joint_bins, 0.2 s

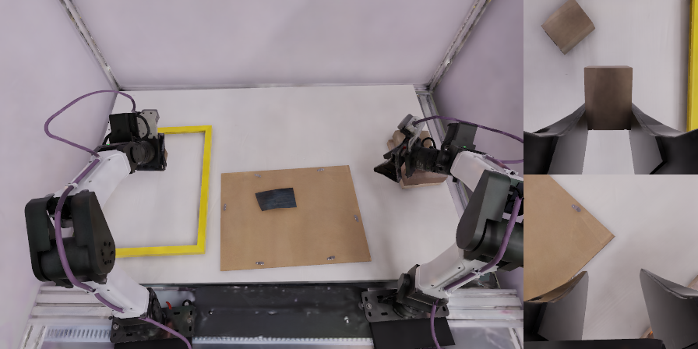R joints -24 94 54 -20 -59 -52, 362 -326 102, 58 68 -45, 73 -67 -7, 55. L joints 3 99 66 -19 5 7, 421 318 93, 62 -6 -78, -11 -99 0, 38. Camera -98 30 856, 51 -1 -86, -7 -100 -3

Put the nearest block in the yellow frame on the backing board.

135 145 137 81 120 65 188 107 123 122 129 133 134 0
